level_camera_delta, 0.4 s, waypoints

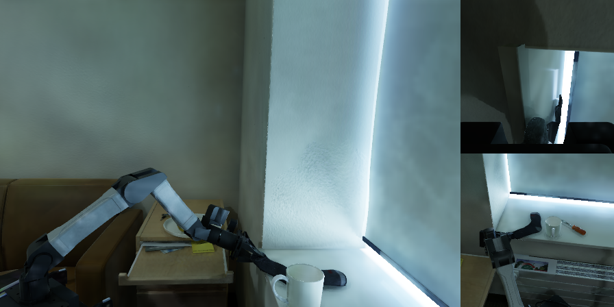R 96 475 958, 93 36 -4, 36 -93 0, 18. Camera 568, 0 14 99, 100 -1 0

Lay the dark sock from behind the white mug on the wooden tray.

R486443505500500499482
